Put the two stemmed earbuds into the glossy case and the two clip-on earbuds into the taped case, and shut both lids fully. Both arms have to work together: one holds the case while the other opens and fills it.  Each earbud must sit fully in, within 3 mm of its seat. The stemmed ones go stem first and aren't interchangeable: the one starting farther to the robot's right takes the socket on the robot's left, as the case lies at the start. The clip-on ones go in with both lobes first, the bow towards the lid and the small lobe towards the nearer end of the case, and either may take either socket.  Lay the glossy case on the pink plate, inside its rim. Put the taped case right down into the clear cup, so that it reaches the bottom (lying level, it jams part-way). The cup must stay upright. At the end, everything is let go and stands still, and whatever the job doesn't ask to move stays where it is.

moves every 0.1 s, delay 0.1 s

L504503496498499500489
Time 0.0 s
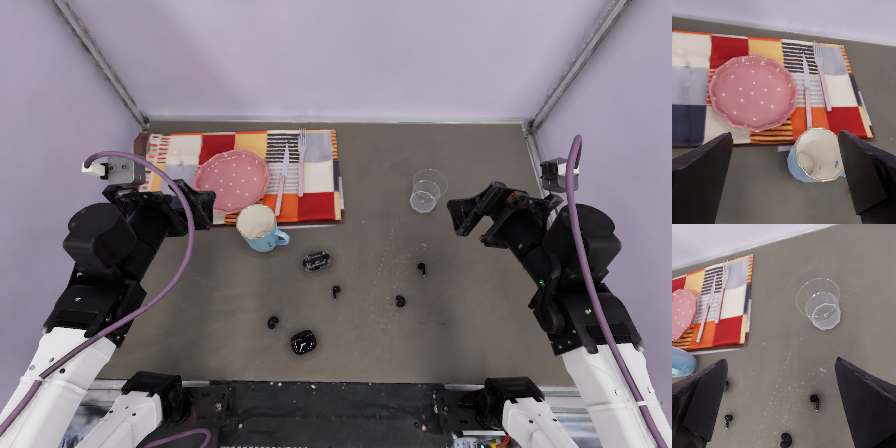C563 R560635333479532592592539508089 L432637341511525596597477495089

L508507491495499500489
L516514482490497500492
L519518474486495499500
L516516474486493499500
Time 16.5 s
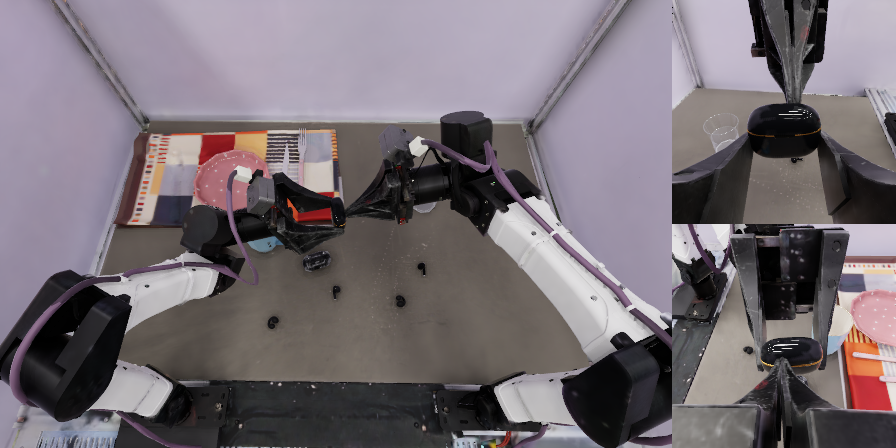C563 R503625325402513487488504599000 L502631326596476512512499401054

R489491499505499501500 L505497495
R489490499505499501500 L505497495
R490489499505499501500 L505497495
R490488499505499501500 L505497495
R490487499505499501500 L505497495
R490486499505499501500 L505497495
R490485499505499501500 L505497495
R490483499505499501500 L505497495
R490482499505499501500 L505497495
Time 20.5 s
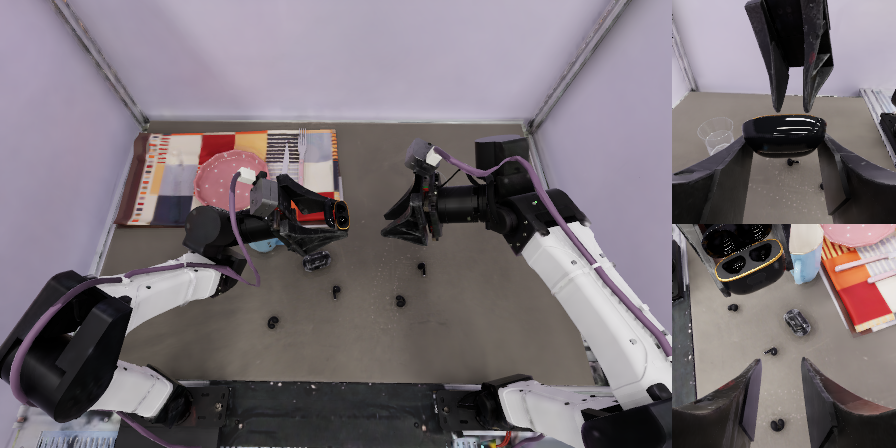C563 R520636325409537516524518595034 L503630325596475509510500400054

R524536503487526486500
R523536502487526486500
R523536502487526485500
R522537500487526485500
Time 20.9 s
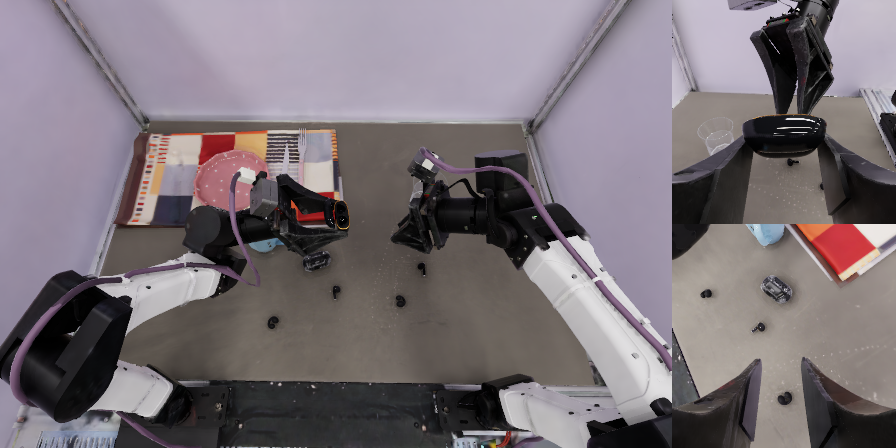C563 R527647326422554532551525582034 L503630325596475509510500400054

R521538499487525485500
R523539497486526486500
R523539496486526486500
R524539495486526485500
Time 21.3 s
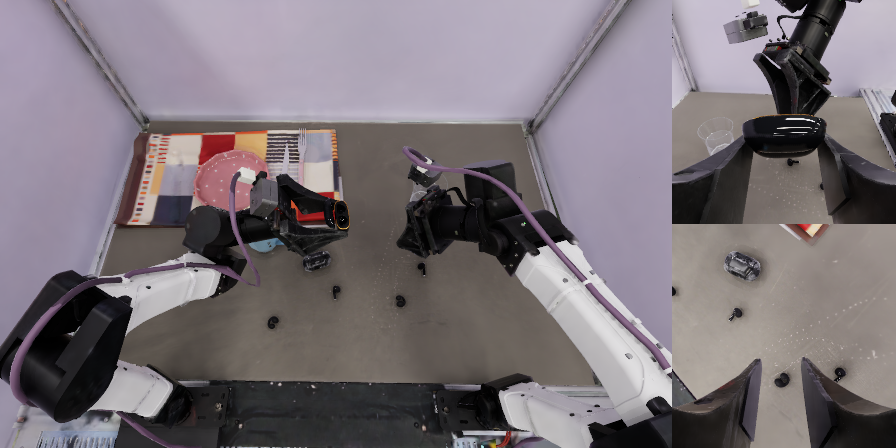C563 R532655327437567540569525568034 L503630325596475509510500400054

R524541494485526485500
R524543494484526484500
R525546493483526484500
R526546491483526484500
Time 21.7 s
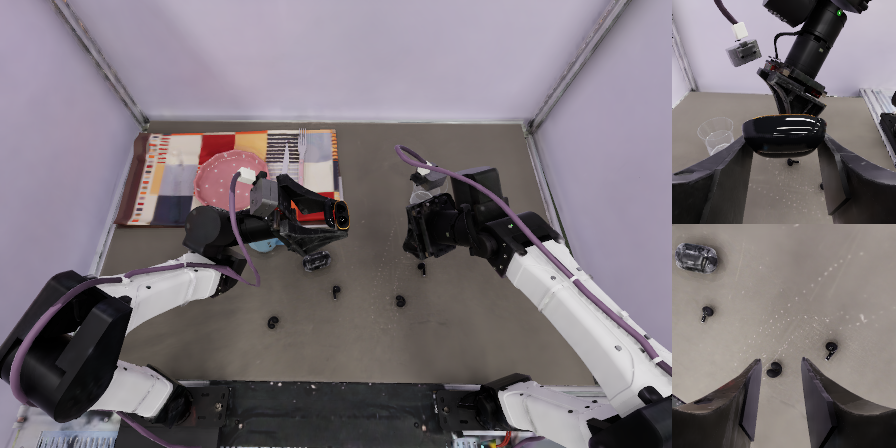C563 R537662328455578545585521548034 L503630325596475509510500400054

R526544490484526485500
R525540489485524485500
R521534489488520488500
R518529489489517489500
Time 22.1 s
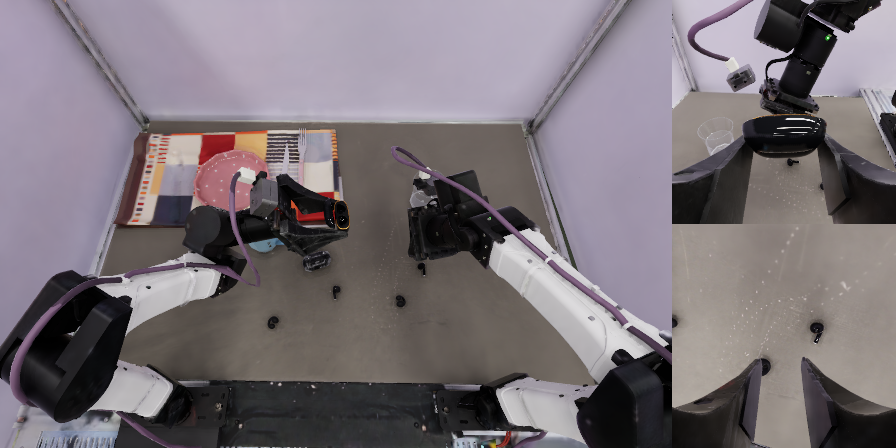C563 R543673327477589540596514524034 L503630325596475509510500400054

R516524490491514490500
R514522489491512491500
R513519490492511492500
R512516491494510493500
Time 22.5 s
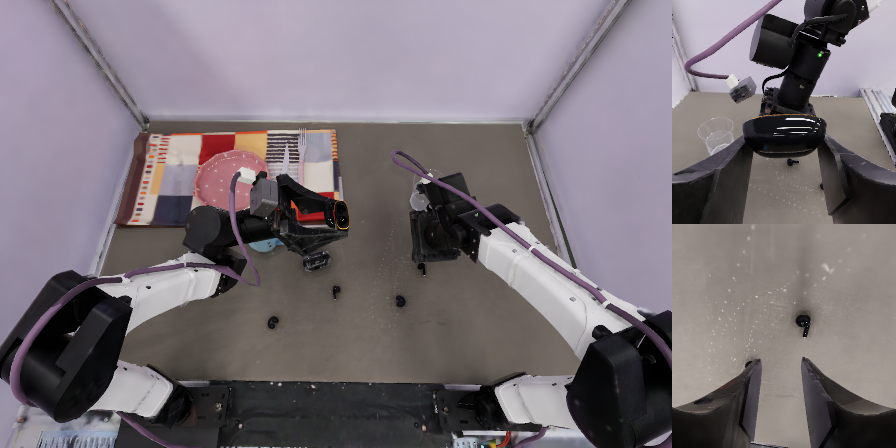C563 R546679327488593535599508511034 L503630325596475509510500400054

R509512492495508494500
R509511493495507494500
R509512492495507494500
R508511493495507494500
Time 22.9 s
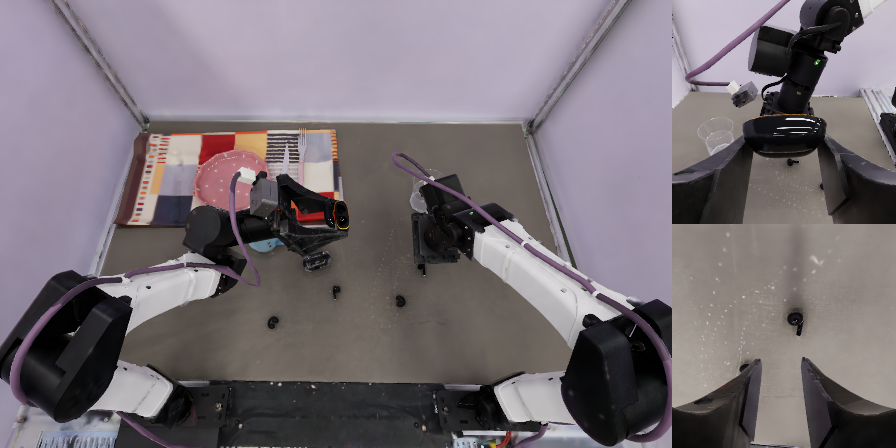C563 R548682326494594533600505505034 L503630325596475509510500400054

R507507494497505495500
R506505494498504496500
R505502495498503497500
R504502495498502497500
